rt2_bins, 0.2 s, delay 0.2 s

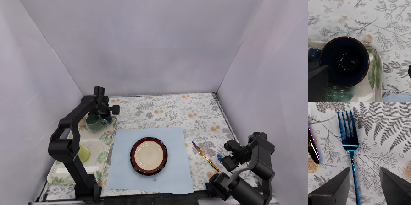R 120 -435 60, 4 2 -100, 37 -93 0, 32. L 443 295 112, 37 -1 -93, -2 -100 0, 86. Camera -71 -13 797, 66 -1 -75, -3 -100 -2

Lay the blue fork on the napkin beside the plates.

0 121 130 128 133 132 134 160 128 128 128 128 128 128 0
